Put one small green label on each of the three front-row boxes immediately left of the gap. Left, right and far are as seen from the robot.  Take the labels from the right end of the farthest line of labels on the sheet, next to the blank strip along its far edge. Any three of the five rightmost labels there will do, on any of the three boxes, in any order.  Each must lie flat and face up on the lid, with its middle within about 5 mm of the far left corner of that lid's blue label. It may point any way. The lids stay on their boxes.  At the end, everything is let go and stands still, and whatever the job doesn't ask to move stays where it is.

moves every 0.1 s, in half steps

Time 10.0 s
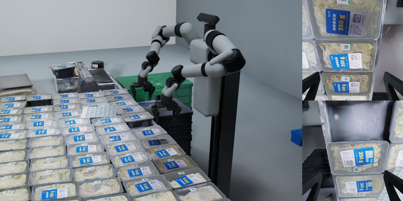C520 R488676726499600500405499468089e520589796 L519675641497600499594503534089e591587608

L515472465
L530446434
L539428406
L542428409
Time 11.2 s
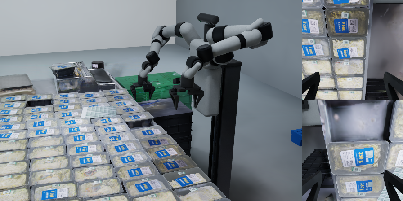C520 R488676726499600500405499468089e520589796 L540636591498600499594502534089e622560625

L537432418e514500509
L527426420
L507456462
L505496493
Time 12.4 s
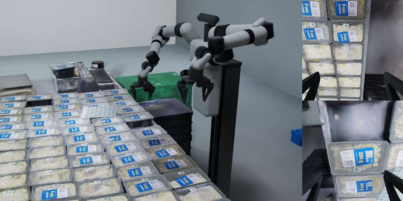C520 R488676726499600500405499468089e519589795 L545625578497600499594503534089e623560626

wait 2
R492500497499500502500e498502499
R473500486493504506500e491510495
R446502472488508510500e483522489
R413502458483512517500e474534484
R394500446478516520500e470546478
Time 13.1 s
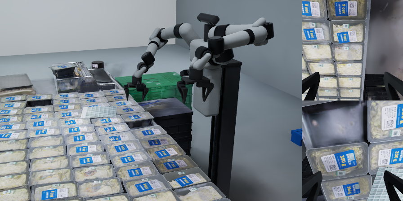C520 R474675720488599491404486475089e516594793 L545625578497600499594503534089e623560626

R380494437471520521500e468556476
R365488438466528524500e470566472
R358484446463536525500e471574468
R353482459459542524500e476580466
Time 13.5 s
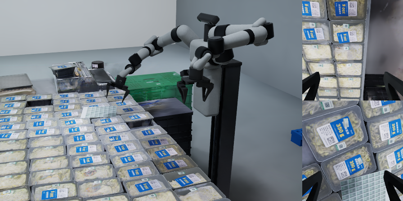C520 R444670709465590473407465503089e510606788 L545625578497600499594503534089e623560626

R354486481457550518500e481584463
R359494512457558514500e490586462
R372510542456564509500e499586463
R391532571458568504500e505584463
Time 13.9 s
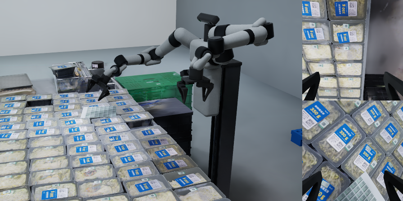C520 R414667715441574468424463553089e508623780 L545625578497600499594503534089e623560626

R414556596461570496500e511582464
R441578610465570491500e517578466
R468596616470568489500e521570467
R494606611474562484500e524562470
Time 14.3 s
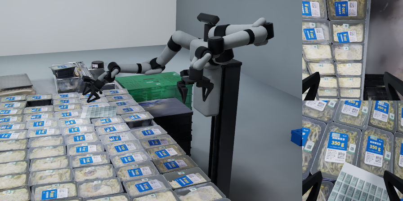C520 R401680739431571484460482590089e511637774 L545625578497600499594503534089e623560626

R515606599476554483500e522554474
R524594581482546485500e520542480
R526576556488534487500e517530483
R519548530493520491500e510518489
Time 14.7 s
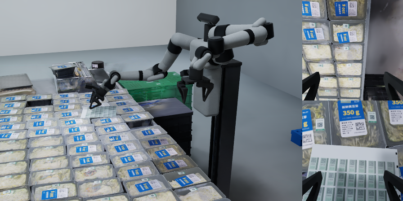C520 R405697754436576495487495599089e515644770 L545625578497600499594503534089e623560626

R507518509497508497500e504508495
hold
hold
hold
hold
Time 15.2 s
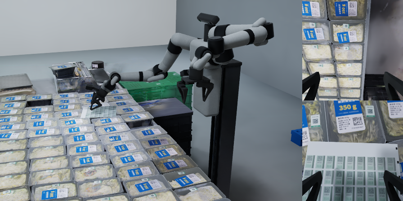C520 R406698755436577496489495599089e515645770 L545625578497600499594503534089e623560626

hold
hold
hold
R492508497500500500460
R485514495500502500460
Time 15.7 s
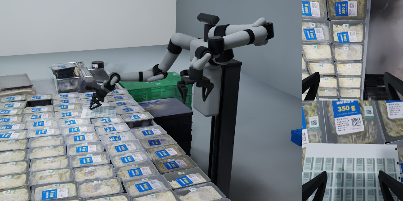C520 R405699756436577497491496599064e514645769 L545625578497600499594503534089e623560626

R486512493500502500460
R488508487498500499471
R490510488500498500486e493504472
R493510491e498508471
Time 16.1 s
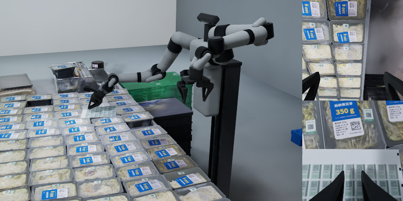C520 R401700755435576498491495599024e512644765 L545625578497600499594503534089e623560626

R496512488
R500514494
R495508496498500499500
R489504494
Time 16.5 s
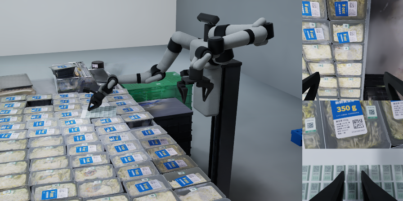C520 R401703754436577498492496600024e511644762 L545625578497600499594503534089e623560626

R494504493
Re500504489
Re502506490
R503502497
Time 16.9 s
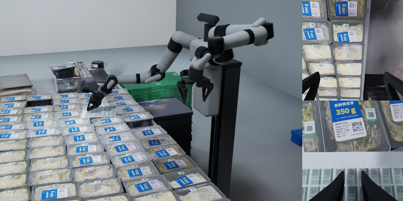C520 R400703754435576498492496600024e511644761 L545625578497600499594503534089e623560626

R504504495
R503502499
hold
hold
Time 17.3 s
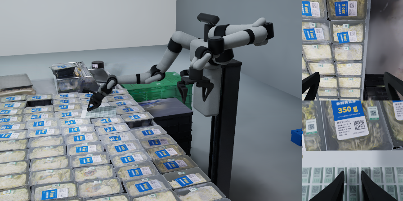C520 R401703753436577497492497600024e511644760 L545625578497600499594503534089e623560626

hold
hold
R500504500
R497508501
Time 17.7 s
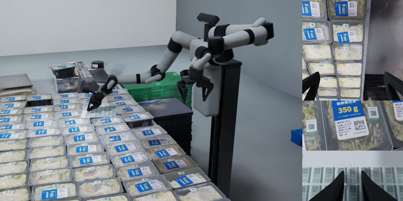C520 R401704753436577497491496600024e511644760 L545625578497600499594503534089e623560626

R497510501
R497510501
R494506498
R496506499
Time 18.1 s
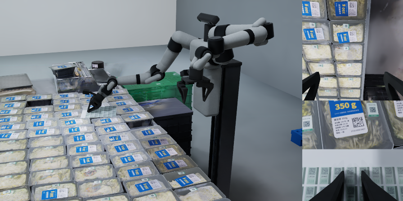C520 R400706754436577497492496600024e511644760 L545625578497600499594503534089e623560626

R496506499e499504485
R499506497e500504483
R500506494
R503506497
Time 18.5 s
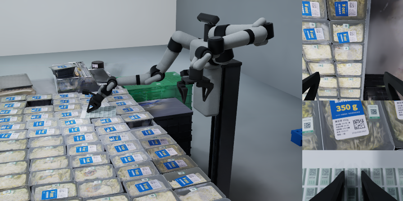C520 R400706754435576498491496600024e510644758 L545625578497600499594503534089e623560626

R503506499
R503504499
R501504498
R503506499
R503504499
R502504501
hold
R502504501
R502502501501502498495
R502502501501502498495
R501502498500500500495
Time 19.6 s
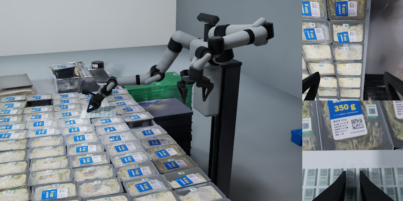C520 R400706754435576498492496600020e510644758 L545625578497600499594503534089e623560626

R501502498500500500495
R500500500502500501495
R500502500502500501495
R500500500500500500495
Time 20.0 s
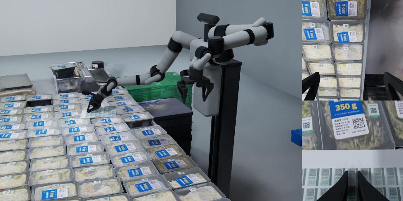C520 R400706754435576497492497600013e510644758 L545625578497600499594503534089e623560626

R499500502500500500495
R499498504502500501495
R499498502502500501495
R500500500500500500495
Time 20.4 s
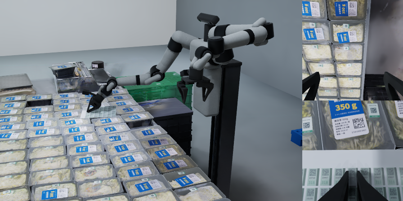C520 R400706754435576497492497600012e510644758 L545625578497600499594503534089e623560626

R500500500500500500509
R497494501
R496490499
R496480499
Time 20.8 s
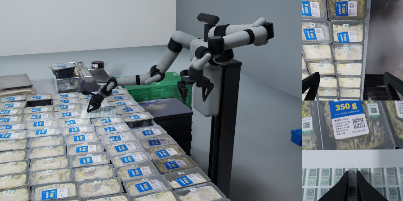C520 R400706754436577498492497600012e510644758 L545625578497600499594503534089e623560626

R494474498
R494464498
R493456502
R495450496501496503500
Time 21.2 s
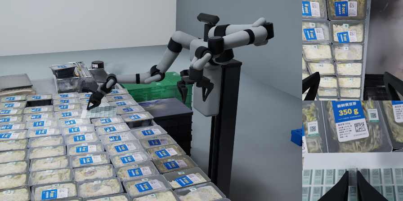C520 R400701753437577497491497600012e511644759 L545625578497600499594503534089e623560626

R500452494499494502500
R506452483499488502500e514514509
R512456473499482502500e515516512
R507472481499488502500
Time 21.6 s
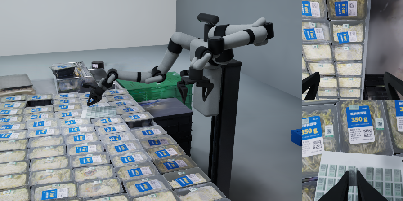C520 R402693749437577492483496598012e513646761 L545625578497600499594503534089e623560626

R501488498
R499494502
R498494499
R498494499
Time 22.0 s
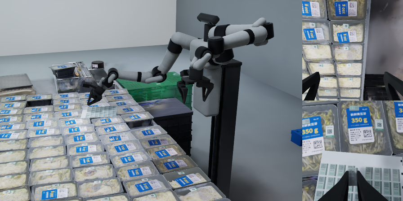C520 R402693749437577492482496598012e513647761 L545625578497600499594503534089e623560626

R496492499
R496492499
R498494499
R498494499
R498496499
R498496499
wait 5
R497494490501496503500e501500503
R495482460505480508500e505500510
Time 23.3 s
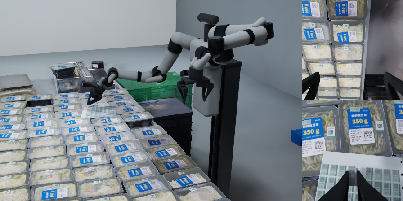C520 R402691748436576490479495598012e514646762 L545625578497600499594503534089e623560626

R499470415509458516500e509500522
R518470370512436519500e514502533
R558490340515420516500e518500543
R610514317516408510500e523498549
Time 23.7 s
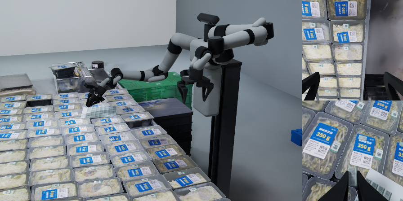C520 R409685716439569462435484575012e516646769 L545625578497600499594503534089e623560626

R669538313513398500500e526496552
R718558335512396491500e528494553
R754566371510402484500e528490551
R762560413508410479500e527488548
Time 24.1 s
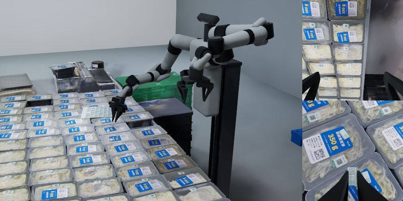C520 R457695682484575436401487509012e520644778 L545625578497600499594503534089e623560626

R739544451506424479500e524488541
R685528483504444482500e519490530
R610514496503468491500e510494519
R542508502503488497500e504498508
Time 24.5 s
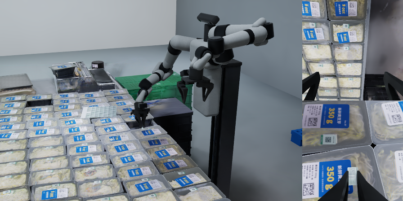C520 R490700677516576437403499475012e524643784 L545625578497600499594503534089e623560626

R506504502
hold
hold
hold
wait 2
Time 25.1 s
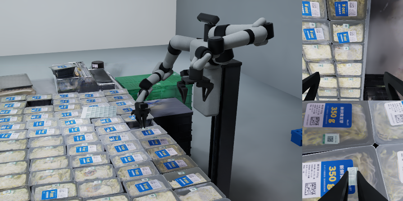C520 R490700677516577438403499474012e524643783 L545625578497600499594503534089e623560626

hold
R502508490
R504514482
R507512481
R505510485
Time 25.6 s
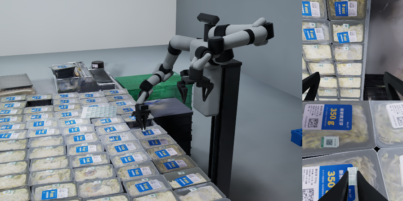C520 R491702675516577438404498473012e524644782 L545625578497600499594503534089e623560626

R500510489
R502512490
R502510488
R502508490
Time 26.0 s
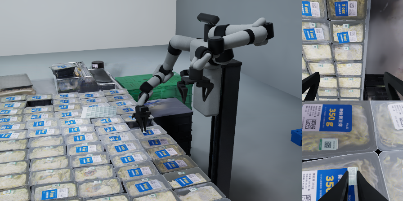C520 R492704673516577438404499473012e524646780 L545625578497600499594503534089e623560626

R501506492
R501508492
R500506494
R499502497
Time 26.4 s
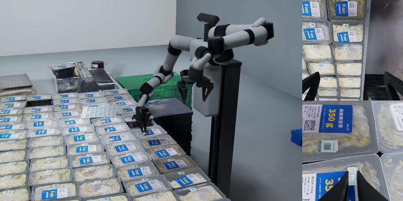C520 R492705672517577438404499473012e524646779 L545625578497600499594503534089e623560626

hold
hold
R499504496
R500508494
R502508494
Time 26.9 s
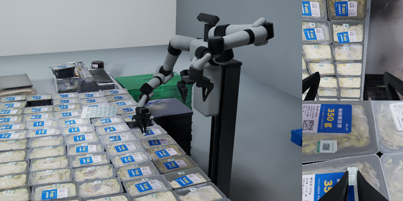C520 R492705672516577438404499474012e524647778 L545625578497600499594503534089e623560626

R503508492
R503510492
R504508495
R503506497
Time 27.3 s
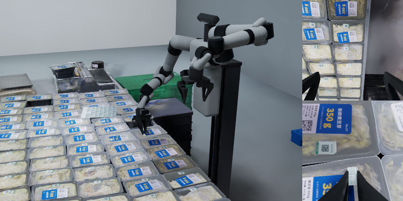C520 R492706671516577438404499474012e524647777 L545625578497600499594503534089e623560626

R501506496
R501506496
R503504497
hold
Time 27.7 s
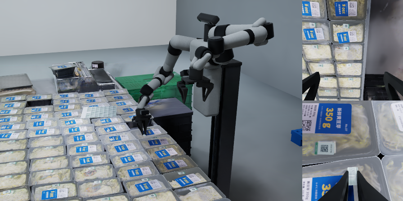C520 R492707671516577438404499474012e524647777 L545625578497600499594503534089e623560626

hold
hold
hold
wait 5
R500502500500500500514
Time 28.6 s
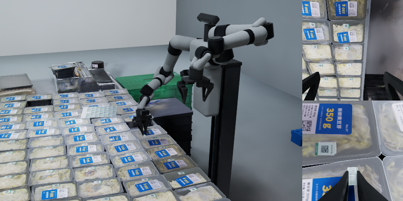C520 R492707670516577438404498474015e524648777 L545625578497600499594503534089e623560626

R500502500500500500513
R500500500500500500507
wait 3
R500496500
R500490500
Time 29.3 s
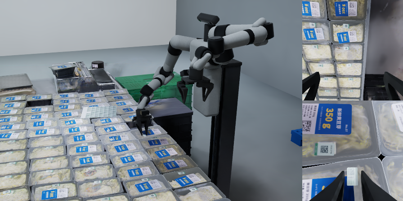C520 R492707670516577438404498474024e524647777 L545625578497600499594503534089e623560626

R498478506
R497468509
R491458520
R489454530
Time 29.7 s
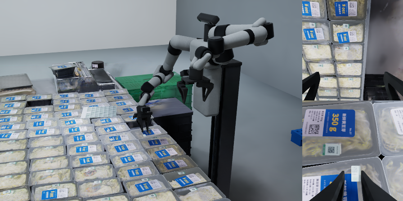C520 R493702672516576438404499473024e524646780 L545625578497600499594503534089e623560626

R487468523
R492488510
R499496504
R499496502
hold
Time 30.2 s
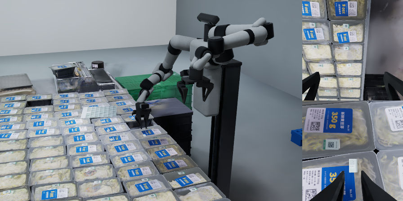C520 R492699675515577438404498474024e523643782 L545625578497600499594503534089e623560626

R500496500
R498496499
R498496499
hold
R485496501499504502500e500502500
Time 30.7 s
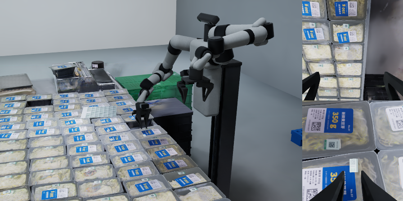C520 R491699675515577438403498474024e523643782 L545625578497600499594503534089e623560626

R446492502497514508500e498504493
R394488506497526514500e493508485
R348482515497540520500e490514475
R309470532498554523500e486516467
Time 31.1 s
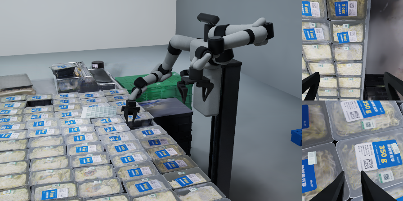C520 R467695678494576436401488495024e522645779 L545625578497600499594503534089e623560626

R286454554496562524500e485516460
R281446582492570523500e484516456
R290448613491576520500e485516454
R312458640491580514500e486514450
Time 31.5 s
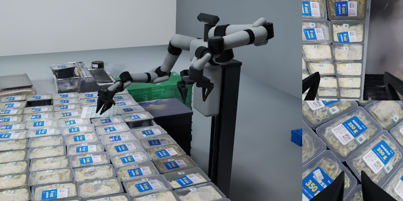C520 R422684698451569447415474546024e519648770 L545625578497600499594503534089e623560626

R345474661488582504500e485512448
R382494672486580497500e487510448
R423522670486576491500e491508450
R461546654486570486500e492508452
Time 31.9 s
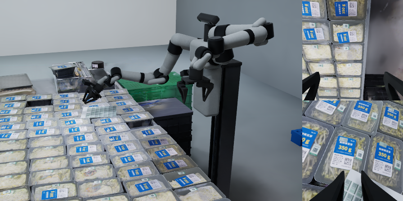C520 R399683735429567477454482587024e516650761 L545625578497600499594503534089e623560626

R491562631485562482500e494506457
R513570603486552480500e495504462
R524564573488542481500e497502467
R526552546491530484500e496502475
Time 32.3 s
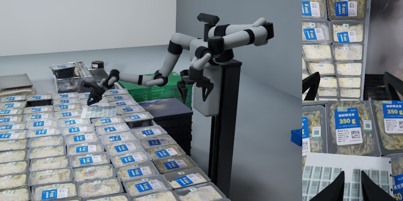C520 R401696757434575495486494599024e516651754 L545625578497600499594503534089e623560626

R518532521495516490500e499500485
R507514505499506497500e498500493
hold
hold
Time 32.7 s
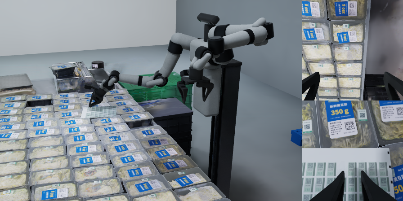C520 R403698758436576497491496600024e516651753 L545625578497600499594503534089e623560626

hold
hold
R496510501
R492514499
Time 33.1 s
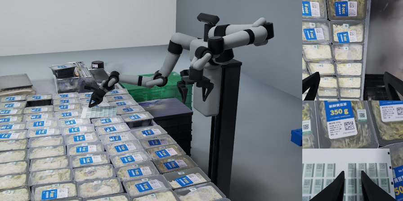C520 R402700759436576497491496600024e515650753 L545625578497600499594503534089e623560626

R494512498
R492504499
R492504499
R496510501
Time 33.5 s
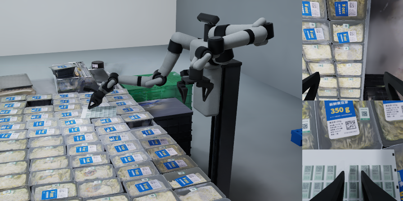C520 R401702758436576497491496600024e514649752 L545625578497600499594503534089e623560626

R496508501
R495506502
R495504502
R497500503
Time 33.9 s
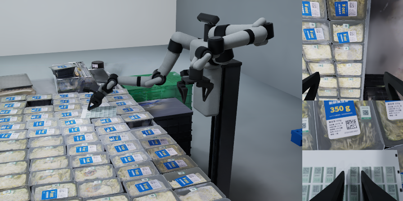C520 R401703757436576497491497600024e513648752 L545625578497600499594503534089e623560626

hold
R499498504
hold
R499498504
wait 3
R499504502
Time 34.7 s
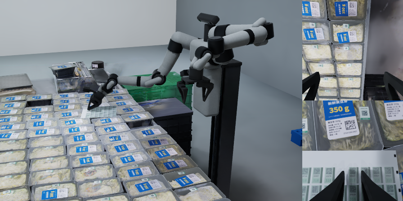C520 R400703758436576497491496600024e513648752 L545625578497600499594503534089e623560626

R497508501
R499510502
R497508501
R497506501
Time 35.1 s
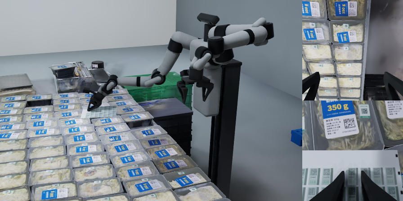C520 R400705758436576497491496600024e512647751 L545625578497600499594503534089e623560626

R499506502
R500506500
R500508500
R500506500
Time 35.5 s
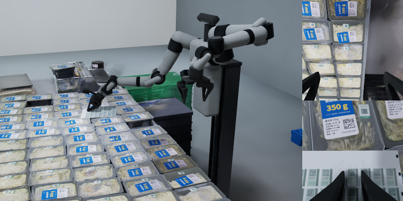C520 R399706758435576497491496600024e512647751 L545625578497600499594503534089e623560626

R503506499
R503504499
R503504499
R503504499
R503504499
R503504499
R503504499
R503504499
R503504499
R502504501
hold
R503504499
hold
R502504501
R502506501
R502506501501500498495
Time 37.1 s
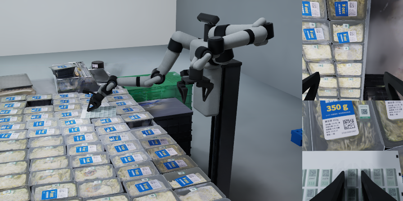C520 R399706758435576497491496600023e512647751 L545625578497600499594503534089e623560626

R502504501501500498495
R503504499501500498495
R503504499501500498495
R503504499501500498495
